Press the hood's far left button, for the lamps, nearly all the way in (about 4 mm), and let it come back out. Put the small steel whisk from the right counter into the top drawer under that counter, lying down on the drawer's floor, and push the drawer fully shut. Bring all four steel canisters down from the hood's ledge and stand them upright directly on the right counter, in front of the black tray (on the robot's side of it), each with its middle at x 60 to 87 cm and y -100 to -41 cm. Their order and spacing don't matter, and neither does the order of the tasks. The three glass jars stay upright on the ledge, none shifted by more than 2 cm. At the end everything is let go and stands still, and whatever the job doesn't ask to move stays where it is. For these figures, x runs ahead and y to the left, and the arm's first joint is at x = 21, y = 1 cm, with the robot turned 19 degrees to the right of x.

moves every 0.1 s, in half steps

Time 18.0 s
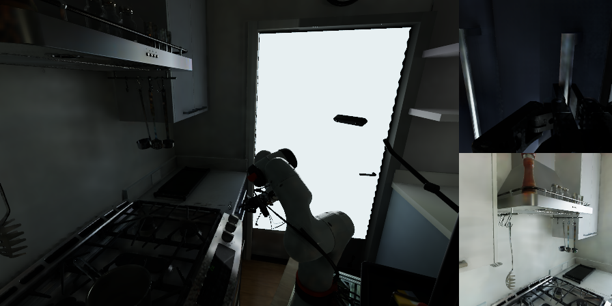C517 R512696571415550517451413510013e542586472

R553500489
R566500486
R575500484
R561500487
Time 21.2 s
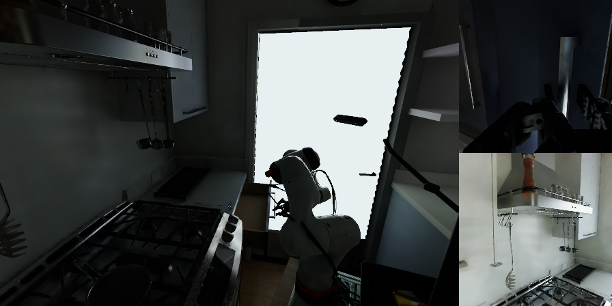C517 R565696560415550517451413510034e565586476

R500500504
hold
hold
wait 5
R522482495
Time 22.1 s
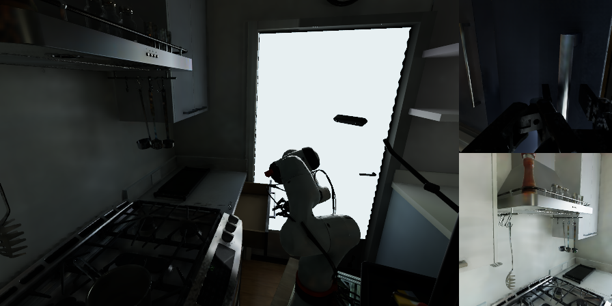C517 R565696560415550518451414510036e565585476

R544464491
R537434491505494492500
R509422494512486482500
R468414498514482471500
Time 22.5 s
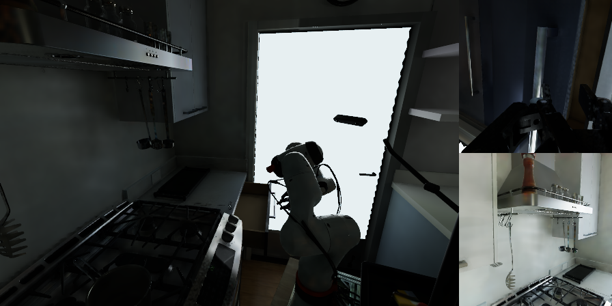C517 R570682559419556516443418501036e565576471

R456412498516482468500
R444414490517482470500
R436418485516484472500
R437450483513478473509
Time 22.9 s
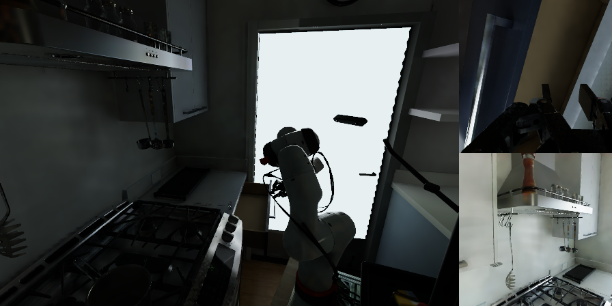C517 R557665558430570514429432483038e554560459

R450474485509472475509
R462490485507468478507
R461486487509468479500
R443484485509470479500
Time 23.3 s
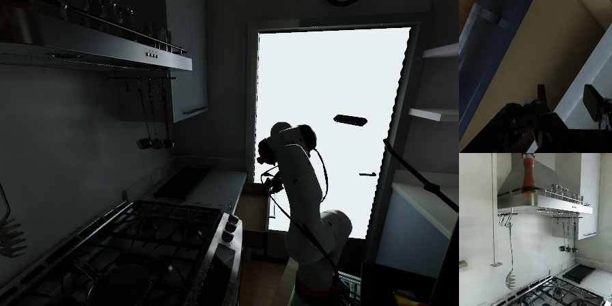C517 R547661555440580504425446462045e549556452

R435488482509472479500
R457498486504482486500
R459496486504482486500
R453494484505476484500
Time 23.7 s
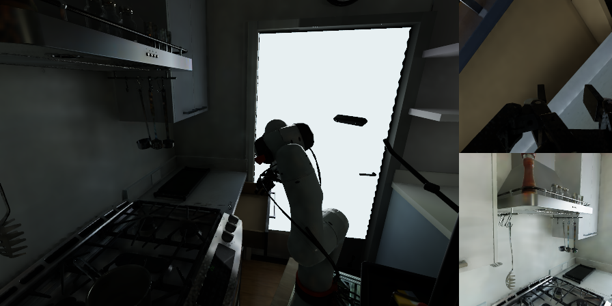C517 R536660552449586499427456448046e545553448

R449492486507480485500
R444494487505482484500
R451498483505478484500
R454492487504480486500
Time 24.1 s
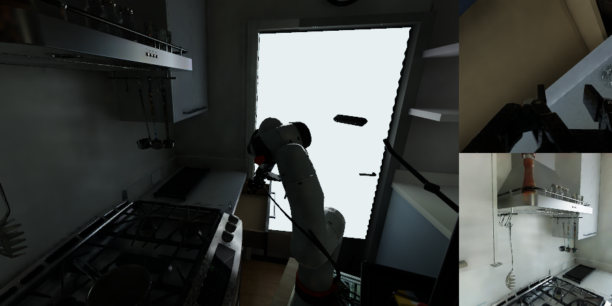C517 R524659549458591495432466435046e541552443

R445492489507480485500
R449496486508476484500
R451492487506480487500
R447494487505482484500
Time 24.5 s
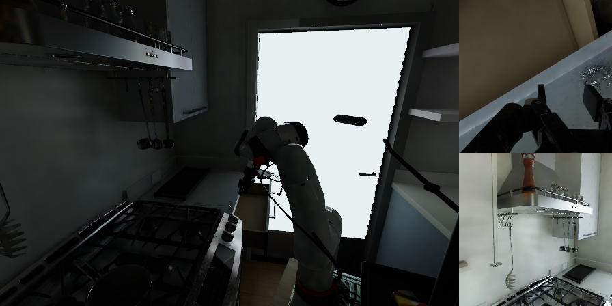C517 R513658546468595494440475424046e537551439

R451494487505478484500
R452492490505480484500
R448494488505482484500
R452496490506478483500
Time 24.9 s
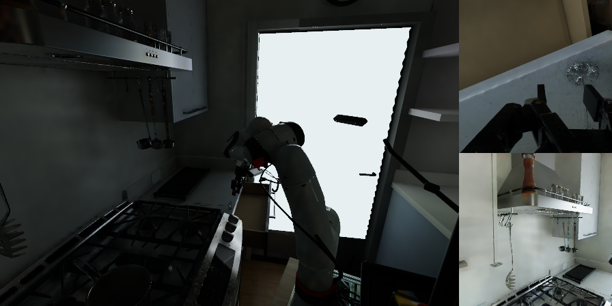C517 R503656544479598494451485414046e534551436

R449494491506480487500
R447496490507482485500
R459496493505480484500
R453492491505482484500
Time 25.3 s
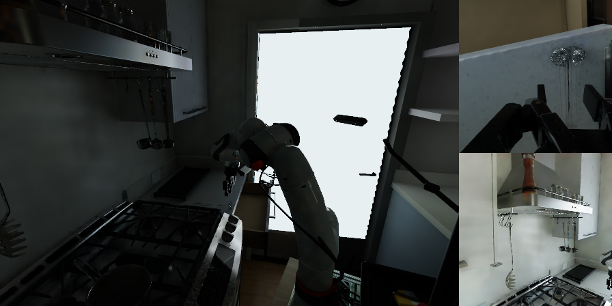C517 R491655541490599497463493407046e530552434

R470498495503490492500
R487500499502492494500
R488496500502492494500
R474494495503490492500
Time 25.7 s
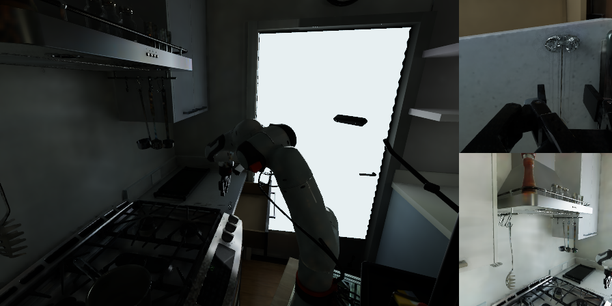C517 R486654540494600498470496405046e528553433

R477498495503492492500
R488502500502494494500
R490498501502496494500
R488498500502496494500
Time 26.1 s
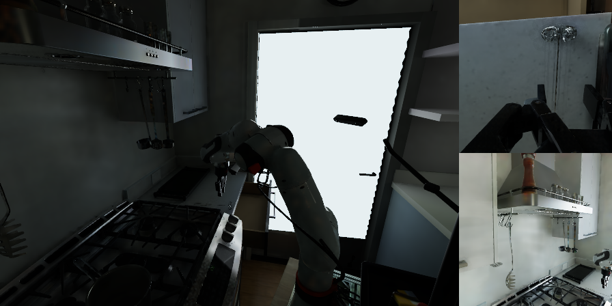C517 R483654539498600499474499404046e526554432

R487498499502494494500
R489500498500494496500
R496500500
hold
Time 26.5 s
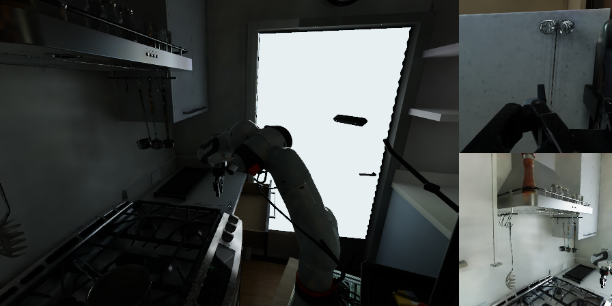C517 R481654538500600500476500403046e525554432

R503500502
R503500502
hold
hold
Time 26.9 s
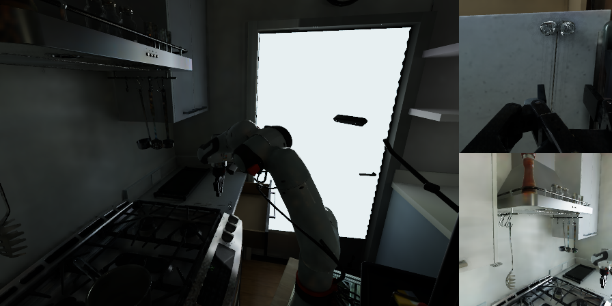C517 R481654539500600500477500403046e524555432

hold
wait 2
R498530503
R497560505500502500500
R494564506
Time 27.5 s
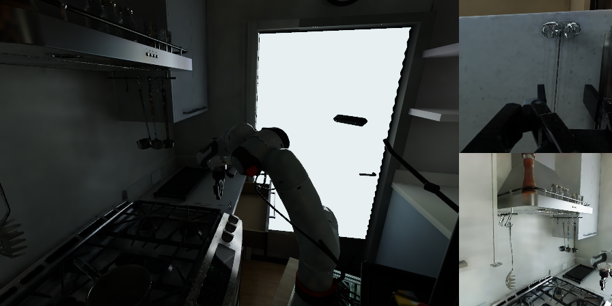C517 R481661539501600499476500403046e523557434

R493560503
R494552498
R499546502
R498536503
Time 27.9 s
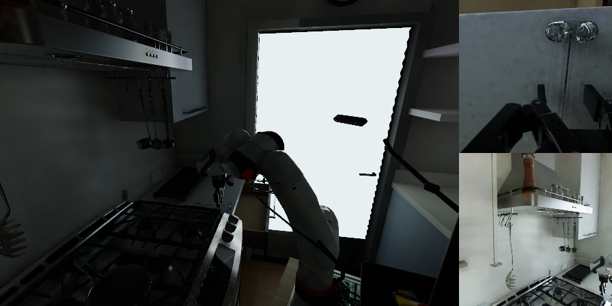C517 R481672539501600499476500403046e520560436

R496518500
R497510498501500503460
R499506502502500501460
R497500501502500501460
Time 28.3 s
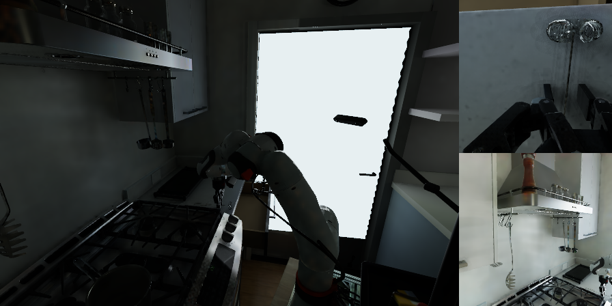C517 R481674539501600500476500403028e519561436

R498498499500500500468
R498500499500502500477
R498500499500502500487
hold
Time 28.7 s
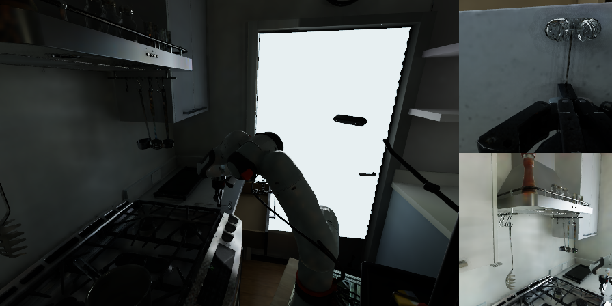C517 R480673539501600500475500403002e520561436

hold
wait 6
R500456500
R500410500
R502422497
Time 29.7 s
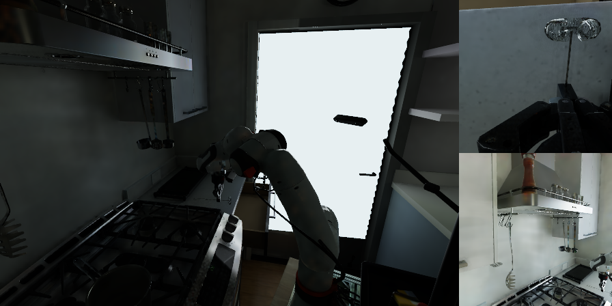C517 R480663540500600500475500403002e522558435

R506472494
R504522500
R499514502
R497494501
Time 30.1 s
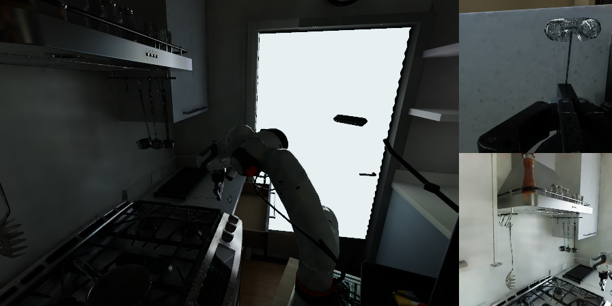C517 R480662539501600500475501403002e522557434

R501494498
hold
R498504499
hold
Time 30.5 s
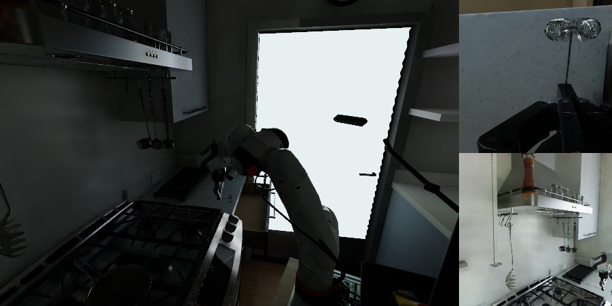C517 R480662539501600500475500403002e523557434

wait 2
R520498506500516500498
R538496511500532500498
R551494514500540500498
R544492509500538500498
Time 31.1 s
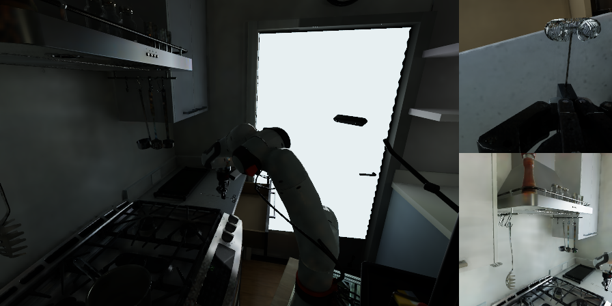C517 R488662542500600500454500411002e524556435

R542492508500538500498
R545492508500540500498
R545492508500540500498
R544492509500538500498
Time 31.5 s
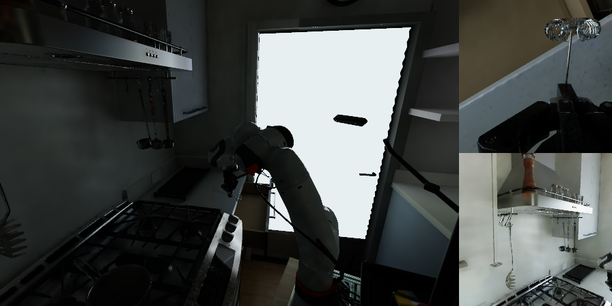C517 R497660544500600500430500429002e526555435

R542494508500538500498
R544494509500540500498
R545494508500540500498
R545492508500538500498
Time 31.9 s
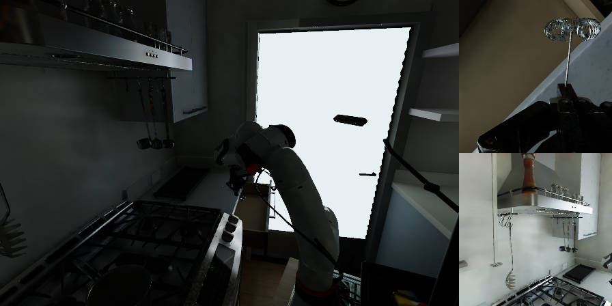C517 R506659547500600500412501452002e527554435

R545492508500538500498
R544492509500538500498
R542494508499538502498
R542496508497540501498
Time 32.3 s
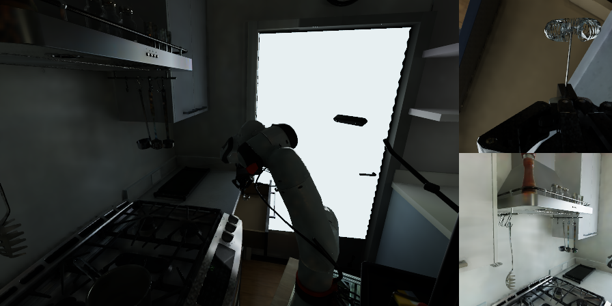C517 R515658549500600500402500479002e529554436

R542500508498540499498
R537504509498538499498
R531510508500538500498
R531512508500540500498
